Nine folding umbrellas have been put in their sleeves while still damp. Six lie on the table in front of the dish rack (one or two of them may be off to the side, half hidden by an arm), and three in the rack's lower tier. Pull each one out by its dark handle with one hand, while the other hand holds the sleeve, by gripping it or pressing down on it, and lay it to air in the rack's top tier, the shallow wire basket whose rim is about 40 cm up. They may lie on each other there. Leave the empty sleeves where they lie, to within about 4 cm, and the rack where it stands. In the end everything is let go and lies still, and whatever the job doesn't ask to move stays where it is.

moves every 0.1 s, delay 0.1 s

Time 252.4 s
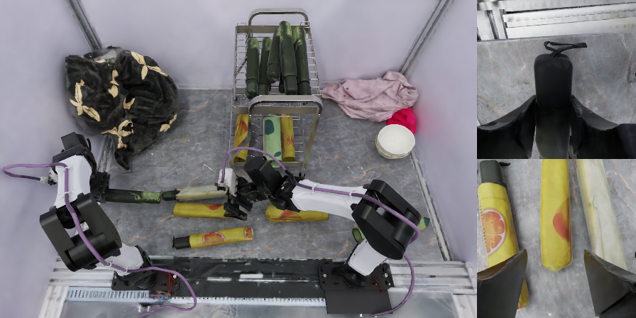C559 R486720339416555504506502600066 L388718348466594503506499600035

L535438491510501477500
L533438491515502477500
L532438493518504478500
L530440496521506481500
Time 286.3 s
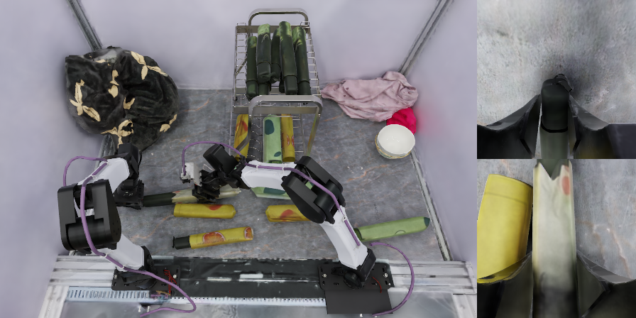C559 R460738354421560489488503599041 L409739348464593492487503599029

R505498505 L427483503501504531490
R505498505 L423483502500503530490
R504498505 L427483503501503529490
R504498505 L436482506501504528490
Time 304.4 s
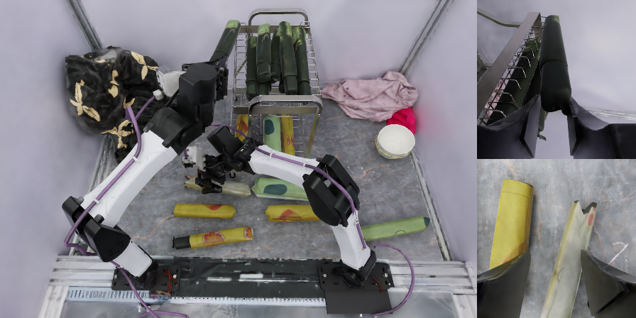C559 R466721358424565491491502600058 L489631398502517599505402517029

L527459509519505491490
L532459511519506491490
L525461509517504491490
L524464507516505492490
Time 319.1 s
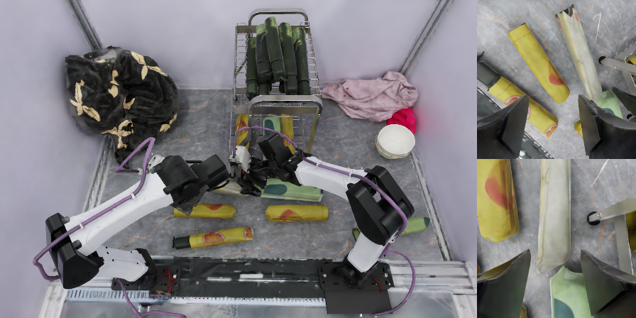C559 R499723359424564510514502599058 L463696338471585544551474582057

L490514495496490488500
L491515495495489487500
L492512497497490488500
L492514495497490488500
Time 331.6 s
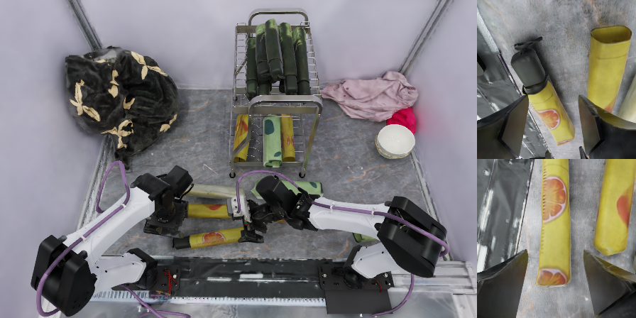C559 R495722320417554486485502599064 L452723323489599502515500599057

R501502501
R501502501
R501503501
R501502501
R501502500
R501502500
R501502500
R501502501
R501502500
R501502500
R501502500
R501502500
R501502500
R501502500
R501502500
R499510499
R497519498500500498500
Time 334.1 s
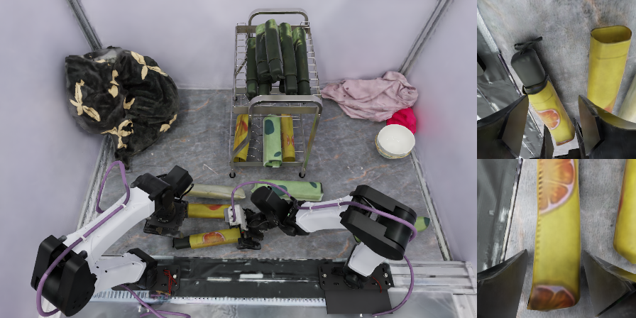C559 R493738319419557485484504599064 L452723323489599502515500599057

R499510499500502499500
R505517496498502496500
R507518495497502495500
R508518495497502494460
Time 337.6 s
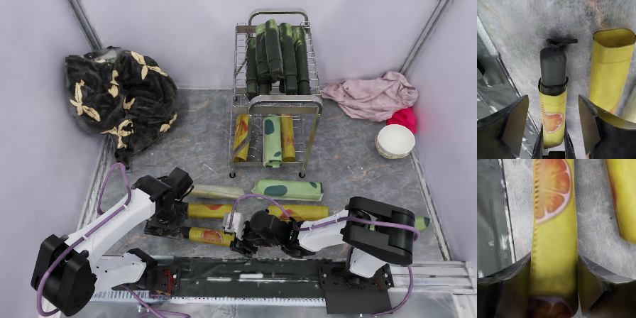C559 R491738316418555513517501599042 L452726322489599501515500599057

L500528501
L500524501
L500521502
L499519501
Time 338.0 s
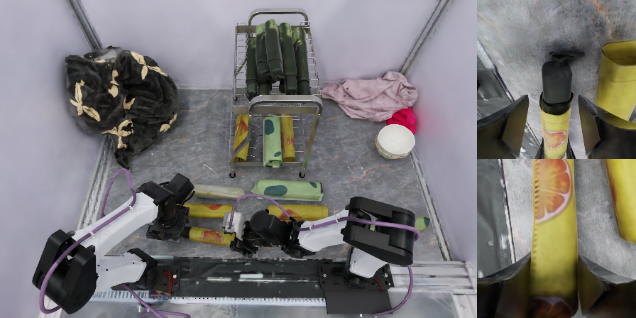C559 R491738316418555514517501599042 L452733322489599501515500599057

L499518500
L498516499
L498514498
L496514497499501501500
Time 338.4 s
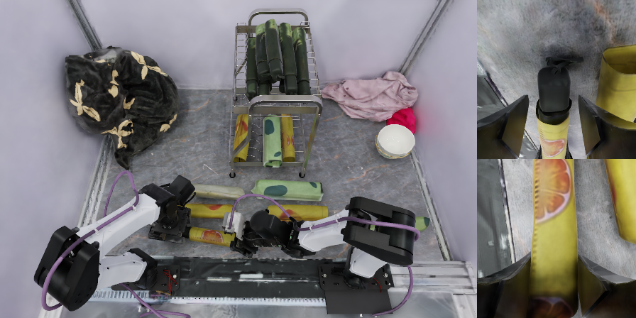C559 R491738316418555514517501599042 L452736323490599502515499599057

L495515495
L494514494498501502500
L495512495
L495510496
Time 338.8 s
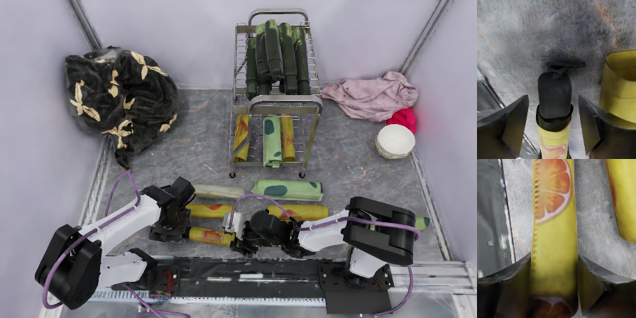C559 R491738316418555514517501599042 L452738322489599502515500599057

L495509496
L495508496
L495508495
L495508495
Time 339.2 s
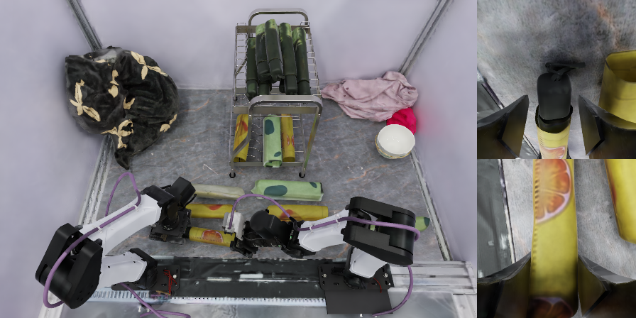C559 R491738316418555514517501599042 L452738322489599502515500599057

L495507496
L497504498
L498502501
hold
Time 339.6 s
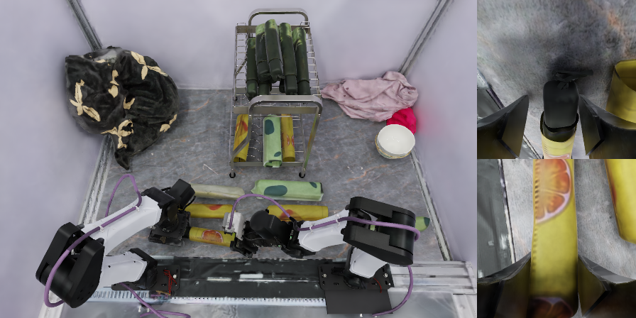C559 R491738316418555514517501599042 L451740321489599501515501599057

hold
hold
hold
L499500499500500500460
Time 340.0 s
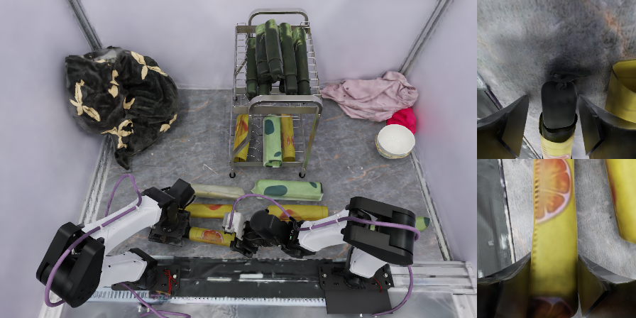C559 R491738316418555513517501599042 L451740322489599501516501599057

L500500499499500500460
L500500500499500500460
L499500496498500500467
L499500496498500500467
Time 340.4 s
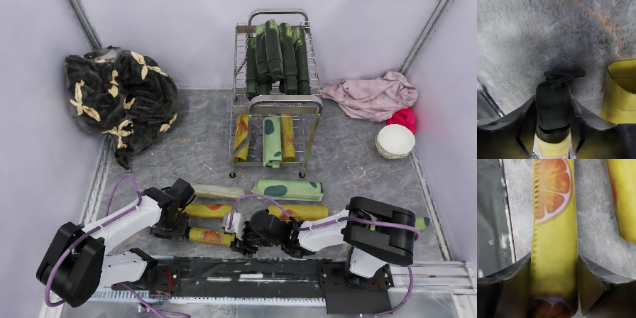C559 R491738316418555513516501599042 L451740322489599502516499599034

L499499496498500500467
R500501500500499501490 L495497498
R500502500500498502490 L491495501499500499490
R500500500500499503490 L481491503
R500499500501499504490 L473487505
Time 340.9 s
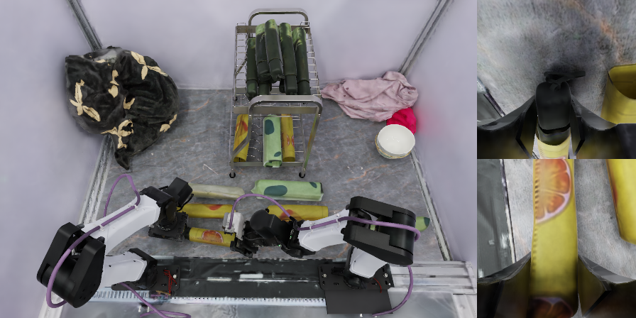C559 R491738316418555512516501599042 L449740322488599500515501599034

R500499500501500504490 L465487507502502501490
R500499500501500504490 L461489510504504503490
R500499500501500503490 L469492509503505503490
R499499499501500503490 L468494509503505504490
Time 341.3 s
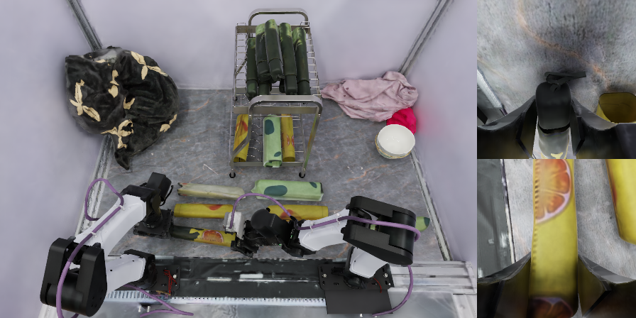C559 R491738316417555512515502599042 L438738323487599499512503599034

R499499499501500503490 L464494511504505505490
R499499500501500503490 L468494512504505505490
L463493514505506506490
L458493517506507508490
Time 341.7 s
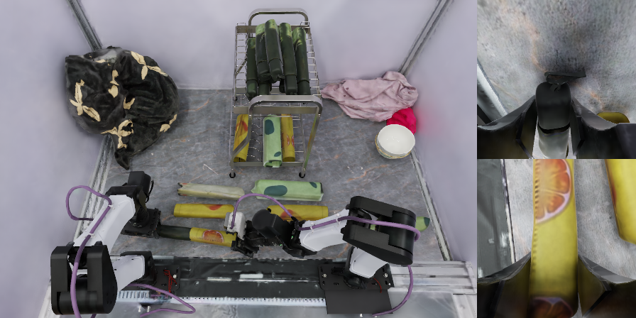C559 R491738316416553512515501599042 L429738324486599497510504599034

L460493516506507508490
L456492518506508509490
R498499500 L453491521505508510490
L456491520505508510490
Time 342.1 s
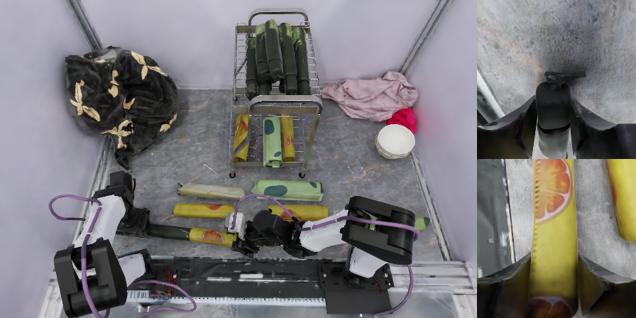C559 R491738316416553512515501599042 L419738324485599499510503600034

R498499500 L456490521505508510490
L459490522506508509490
L459490521505507508490
L462490520504507508490
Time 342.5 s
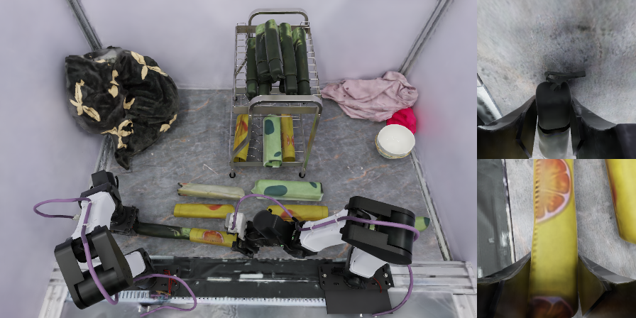C559 R491738316416553512515501599042 L410738326483598499510503599034

L470490519505507507490
L474489520506506507490
L476489520507504507490
L476489521507503506490
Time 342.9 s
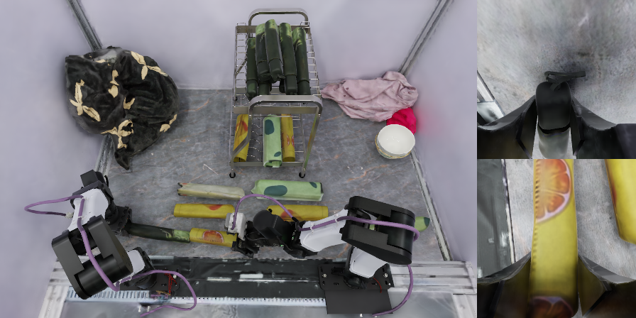C559 R491738316416553512515501599042 L404738325482598497514506599034

L476489522507502506490
L475489523508502506490
L476489524508502506490
L478488523508501506490
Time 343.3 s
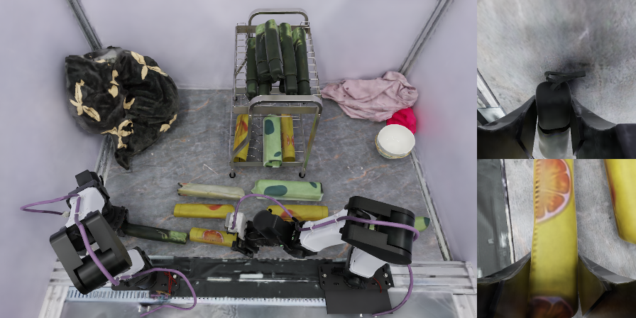C559 R491738316416552512515501599042 L401738325482598496515507599034

L480488523509501506490
L483488522509501506490
L485489521508501506490
L486489522508501506490
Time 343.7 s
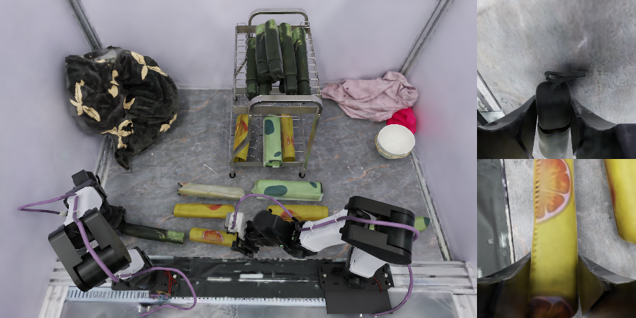C559 R491738316416552512515501599042 L400738326482598496516507599034

L486489522508501506490
L486489522508501506490
L487490520508501505490
L491493514506500504490
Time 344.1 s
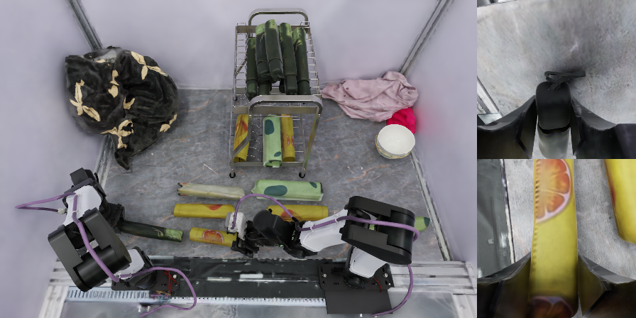C559 R491738316416552512515501599042 L398737328479598499516504599034

L496497507503500502490
L499499504
L499499503
L498499503
L498499502
L498499502
L499499502
L499499503
L499499502
L498499502
L498499502
L499499502
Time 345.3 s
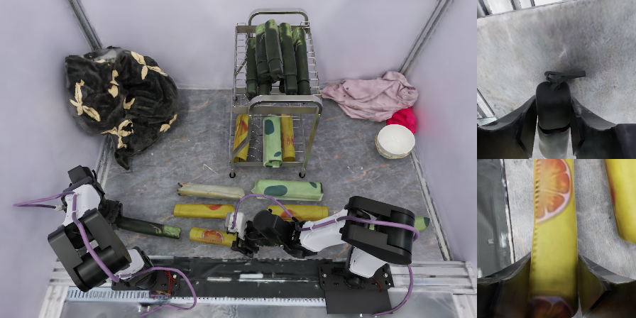C559 R491738316416552512515501599042 L396736330477597502516502599034

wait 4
R499498502500494499490 L500506499
R499498504500488499490 L500512499
R499497504500482498490 L500511499500499500517
R498496505501478497490 L501511497499499499517
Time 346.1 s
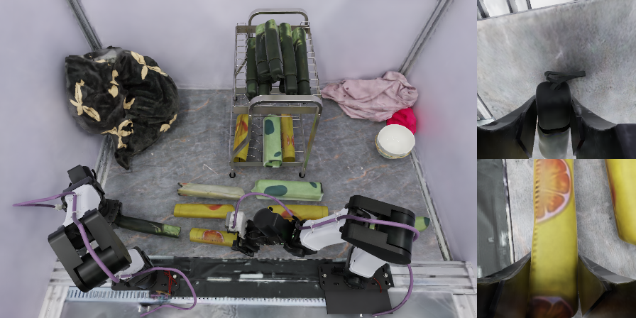C559 R491738317415552509512503599042 L396735332476597504516500599034

R498495502501475497490 L516512492498500499516
R498495499501473497490 L533513484495501497500
R498496494500477498525 L534513480493501496500
R499497489500482499525 L527513478492500495500
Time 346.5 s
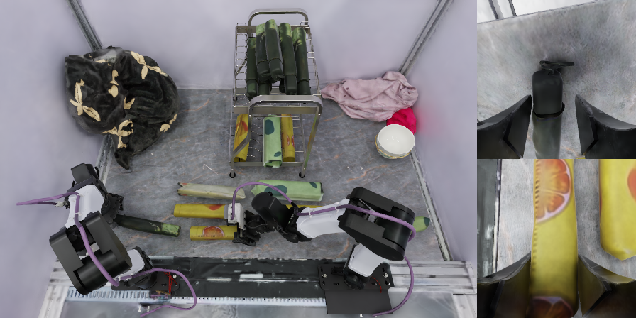C559 R491737322416555498498501600042 L397735336472595510517494598050

R499498486499487500524 L517514476491498494500
R500500500500500500500 L500500500500500500500
L500500500500500500500
hold
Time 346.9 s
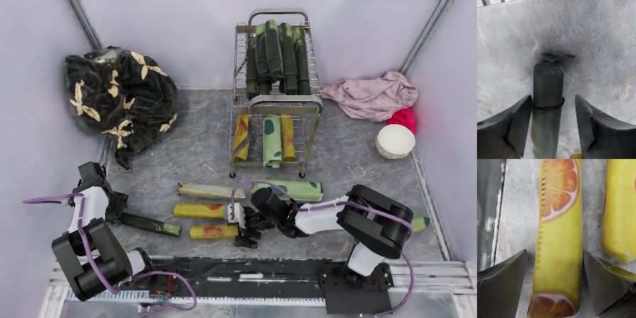C559 R492738321418556493493502600065 L399734337471595513517492598050

L501501497
L502502495
L503503494497501499500
L503503494497501499500
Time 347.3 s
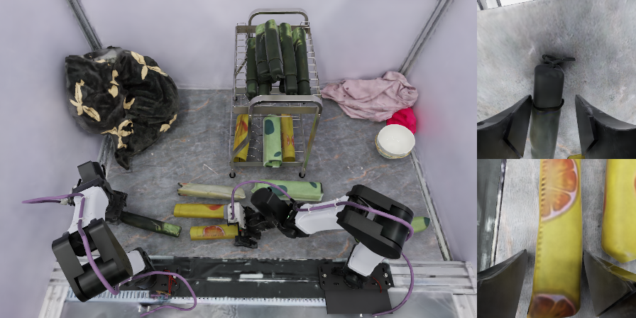C559 R492738321418556493493502600065 L398734338470594514516490598050

R503488500 L510509490493504496500
R505477500 L516514487488507494500
R507466500 L518516486487508493500
R506458499 L517516485487508493500
R500453502501498504500 L515513484489506494500
R495453504502497506500 L514512484490505494500
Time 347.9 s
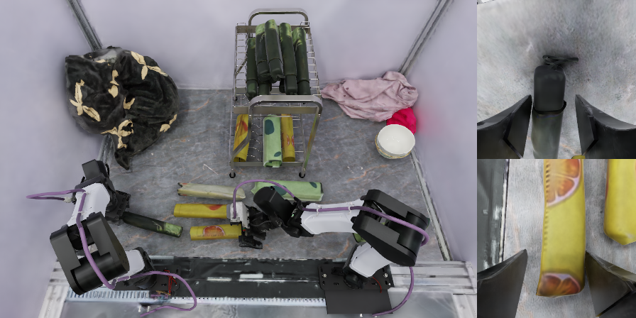C559 R497735320421561493495504600065 L400736338472595510520495598050

R493459503502497506500 L514512483490505493500
R493463501503496507500 L512510485491504494500
R492464501503496507500 L511509486493503495500
R490463502503496508500 L511508488494503495500
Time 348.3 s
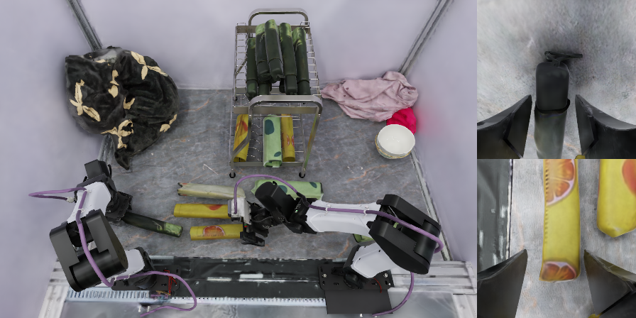C559 R498730321422562494497506600065 L401737337474596508522498598050

R488461504504496509500 L509507488494503495500
R488460504504495510500 L509507488494503495500
R489460503504495510500 L509507488494503495500
R488462503505495510500 L509507489495503496500
